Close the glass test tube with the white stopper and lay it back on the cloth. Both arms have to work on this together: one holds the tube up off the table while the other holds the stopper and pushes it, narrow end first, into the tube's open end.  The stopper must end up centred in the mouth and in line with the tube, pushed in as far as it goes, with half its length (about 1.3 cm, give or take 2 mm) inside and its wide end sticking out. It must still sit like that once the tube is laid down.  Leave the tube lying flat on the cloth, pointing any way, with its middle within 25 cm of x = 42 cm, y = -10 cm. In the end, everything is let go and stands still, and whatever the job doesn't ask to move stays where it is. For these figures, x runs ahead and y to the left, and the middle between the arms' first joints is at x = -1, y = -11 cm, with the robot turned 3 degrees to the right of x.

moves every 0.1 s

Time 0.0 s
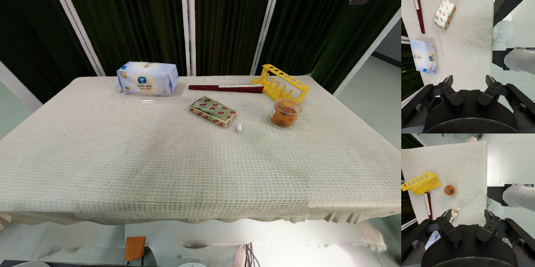C547 R559508313502600503497503400085e555426193 L434508318499600502496502400085e430426198

R497507503499506500460 L506506507500500502460
R494514507498513500460 L512513514500499503460
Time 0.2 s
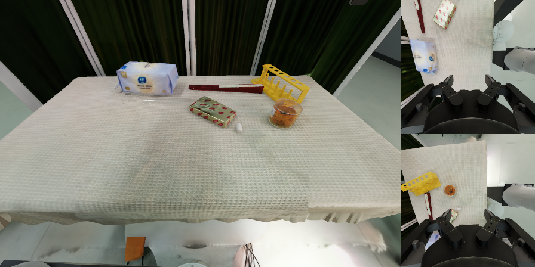C547 R559508313502600503494503400078e555426193 L434508319499600502496502400075e430426199

R488528514497524501460 L523525527500498506460
R482541520495533502460 L533537537499497509475
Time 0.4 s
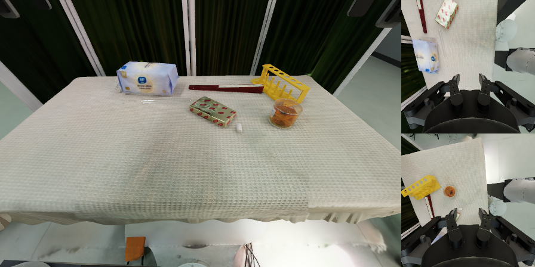C547 R559509314502600503487503401056e555425194 L436509321498600504496504400051e431425200

R477555526494541503474 L542549548498497512491
R476563529492545504485 L546556555497497513500
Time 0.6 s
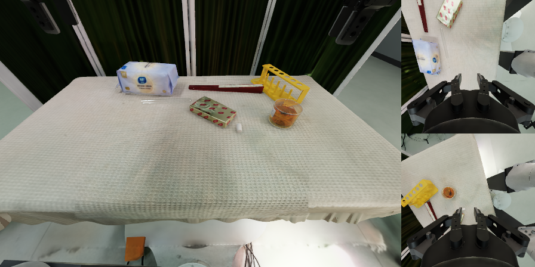C547 R554517318501600500463501407031e553422202 L443516327491599505499505400042e433421210

R476567531492548505500 L549558561496497514500
R476567531492549506500 L549559564496497513500
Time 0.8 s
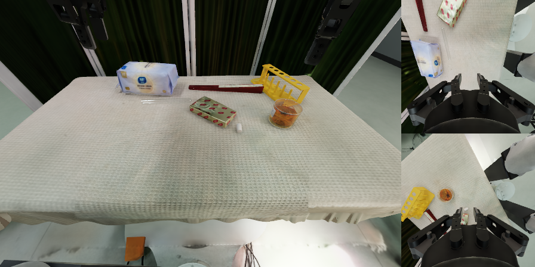C547 R550526321499600498442497419030e552420211 L450523335484599504500504400042e436418223

R475565533493549506500 L549559567496496513500
R474562534494549507500 L548559568496496512500
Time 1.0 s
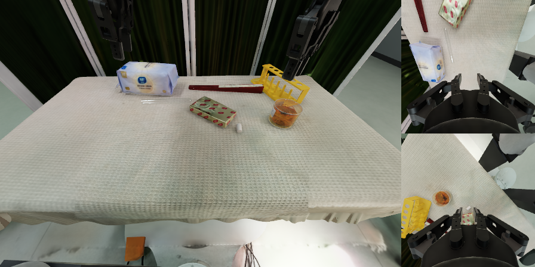C547 R548533324496600496428494431030e551418219 L456529341478598503500503400042e437417235

R474562533495549507500 L548559568497496512500
R474564531496548508500 L548559567497496512500
